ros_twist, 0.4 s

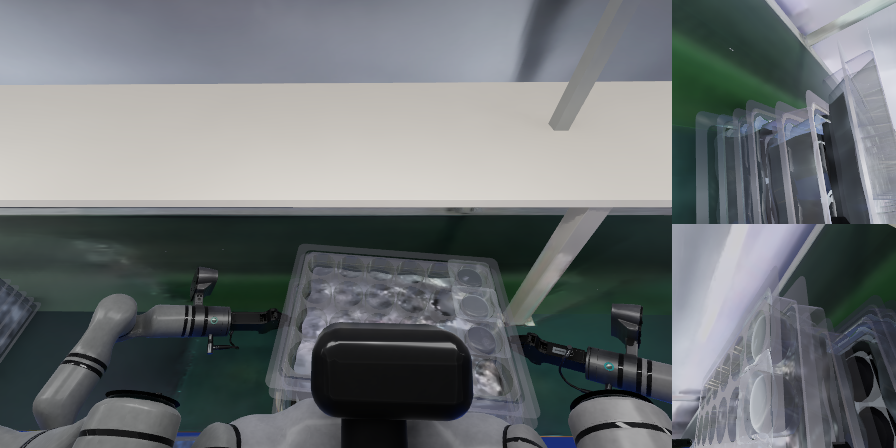R 242 -303 181, 48 75 -46, -8 -48 -87, 0. L 287 138 176, 23 -87 -45, -9 -47 88, 0. Camera -51 31 838, 69 1 -72, 1 -100 -1

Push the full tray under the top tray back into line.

right_twist: {linear: {x: 0.003, y: 0.028, z: 0.000}, angular: {x: 0.00, y: 0.00, z: 0.00}}
right_gripper: {position: 0.000}
left_twist: {linear: {x: -0.038, y: 0.027, z: -0.001}, angular: {x: 0.00, y: 0.00, z: 0.00}}
left_gripper: {position: 0.000}
